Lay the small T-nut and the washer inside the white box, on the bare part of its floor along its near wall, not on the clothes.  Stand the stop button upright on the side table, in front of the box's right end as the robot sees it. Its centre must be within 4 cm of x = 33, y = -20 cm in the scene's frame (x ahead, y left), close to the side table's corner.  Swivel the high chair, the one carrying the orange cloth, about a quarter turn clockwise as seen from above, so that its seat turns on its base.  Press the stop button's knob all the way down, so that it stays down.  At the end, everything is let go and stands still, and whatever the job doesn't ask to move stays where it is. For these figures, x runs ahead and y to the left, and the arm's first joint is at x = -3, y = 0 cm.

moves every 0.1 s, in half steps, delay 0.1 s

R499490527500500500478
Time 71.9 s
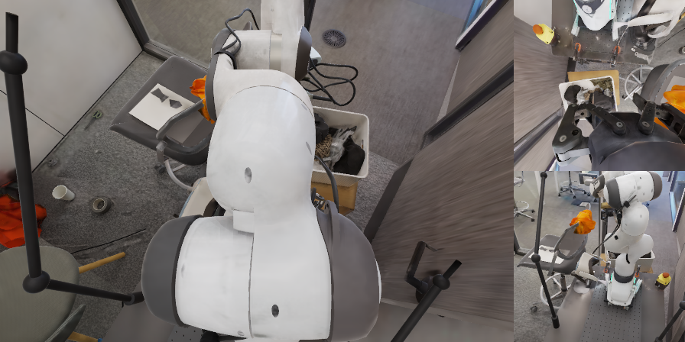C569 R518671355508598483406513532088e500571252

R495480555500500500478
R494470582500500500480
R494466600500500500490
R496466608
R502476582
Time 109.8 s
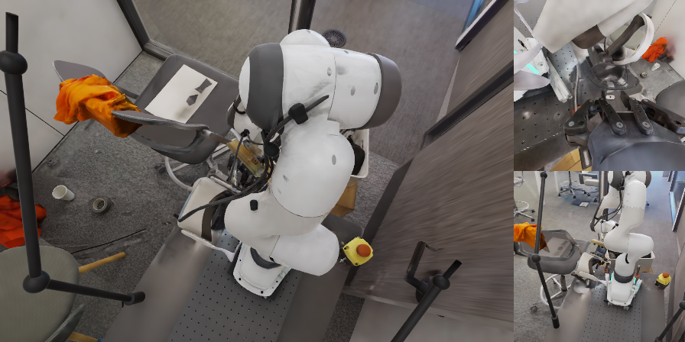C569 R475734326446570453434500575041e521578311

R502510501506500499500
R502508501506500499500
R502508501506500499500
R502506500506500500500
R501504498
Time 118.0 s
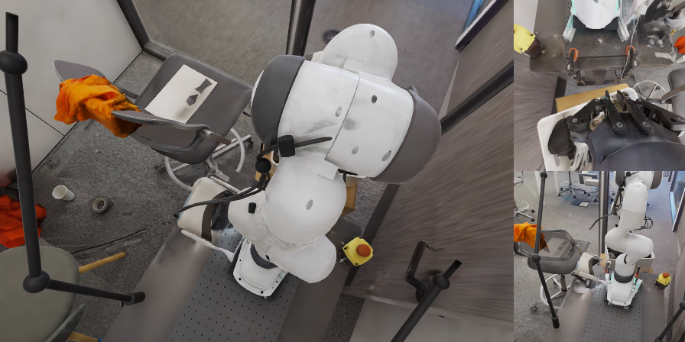C569 R542717347477589460411498546023e525572294

R602512514504482491490
R614516517503480489490
R596514511502486491490
R593528510502486491490
R593542510502486491490
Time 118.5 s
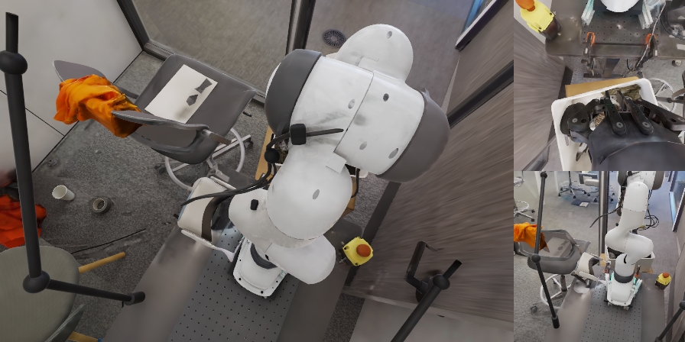C569 R555719350485592463408501538023e529574297

R599552510504484491490
R584546506500488494490
R573558504499490494490
R565570502499492494490
R561586503499492494490
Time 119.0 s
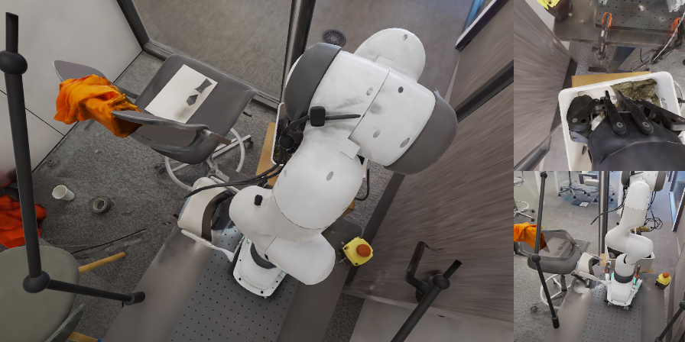C569 R566728352491593465405503532023e536578303

R551572499499494496490
R545580497497496497490
R538584497497498497490
R534594496497498495490
R530578495495500495490
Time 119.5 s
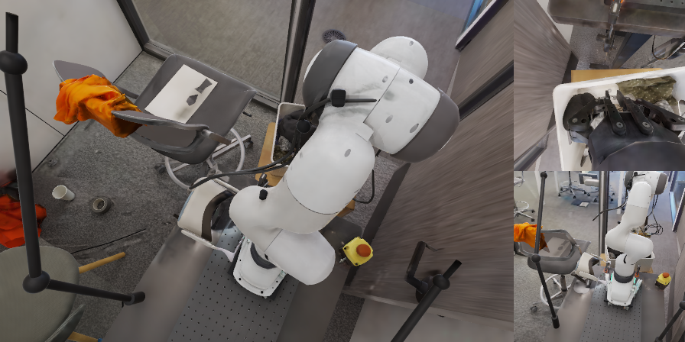C569 R570743352492594467404502528023e543585310

R527584493495500495490
R526588496494500493490
R526596496494502493490
R524580496494502493490
R524586496494502493490
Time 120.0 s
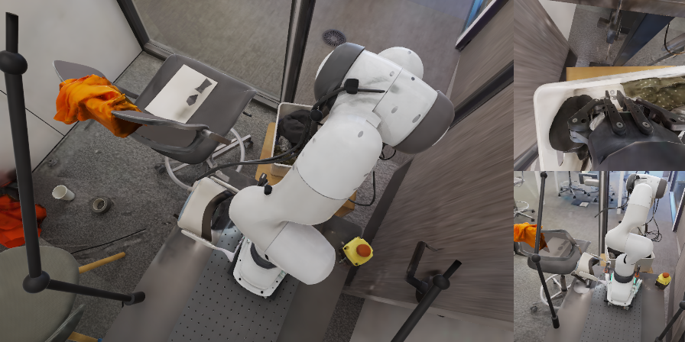C569 R570758351492594466404502528023e550595318

R524586496496502493490
R526586496496500493490
R523580494494500493490
R524560496494500493490
R524550498494502493490
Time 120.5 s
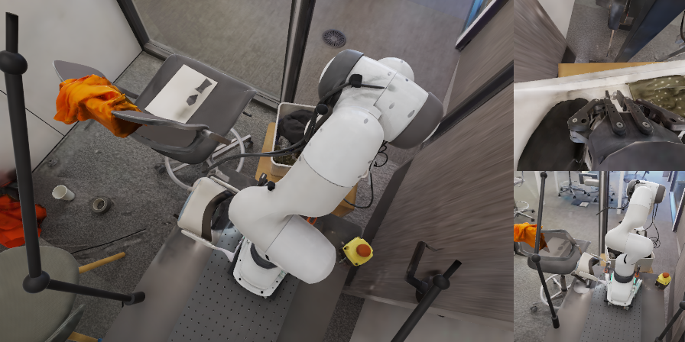C569 R570771350492594466404502528023e554604325

R524542498496502493490
R526538496496502493490
R523534494496500493490
R523532494497500495490
R521530495497500495490
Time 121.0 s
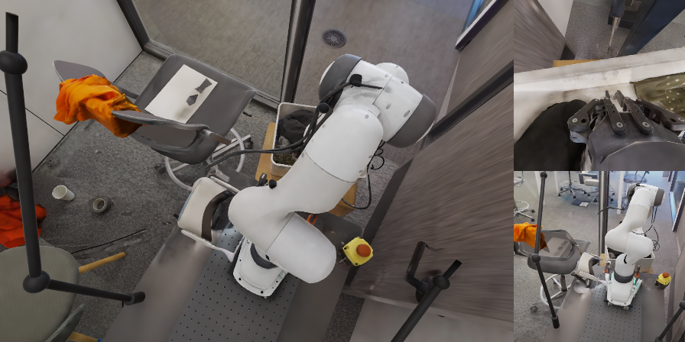C569 R570777351492594466404502528023e555610328

R521528495497500495490
R523528492496500493490
R523524492494500493490
R521518493494500493490
R521512495494502493490
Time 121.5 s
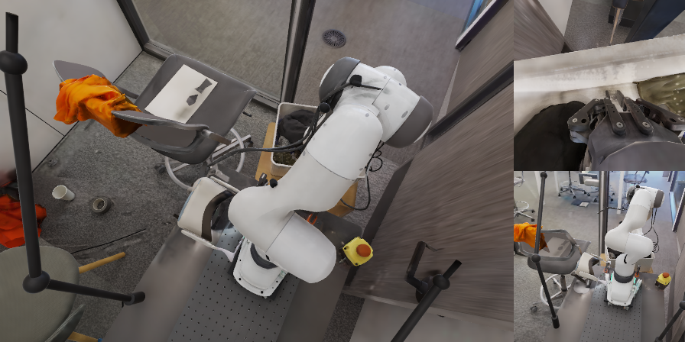C569 R570780351492594466404502528023e556612329

R521508495496502493490
R521506493496502493490
R520506491497500495514
R516506492497500495511
R511504495497500497511
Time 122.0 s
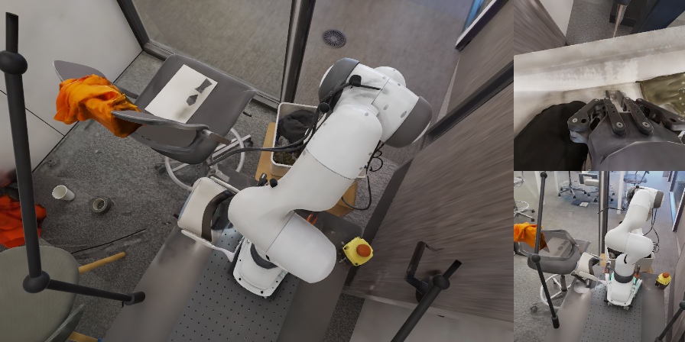C569 R572781350494594466404504528029e556613329

R505502497498500499505
hold
hold
hold
hold
hold
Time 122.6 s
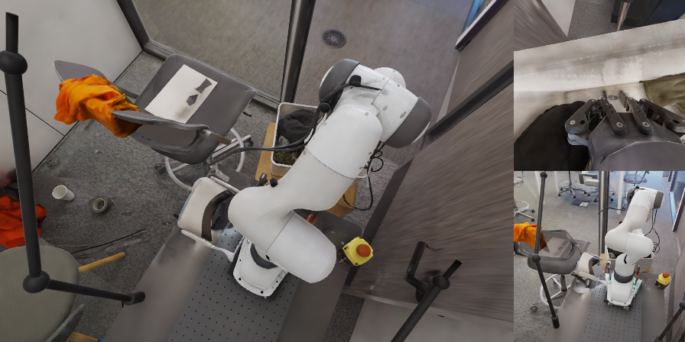C569 R573782350495593465404505528034e556614330

hold
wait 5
R499466502
R499434504
R500386506
R495348505
